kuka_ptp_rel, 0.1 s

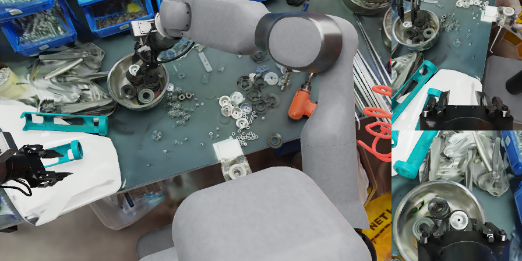R joints -126 -79 65 70 84 -8 -39, 608 32 79, 13 45 -88, 99 -1 14, 34. L joints 64 38 -22 -115 -71 11 54, 356 256 187, 10 -46 -88, -97 -23 1, 49. Camera 59 27 1076, 30 -10 -95, -31 -95 0

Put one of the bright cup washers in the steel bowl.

R: PTP_REL {A1 -0.64, A2 -0.21, A3 -0.04, A4 -0.28, A5 -0.12, A6 0.21, A7 0.45}
R: GRIP(22.3)
L: GRIP(50.1)
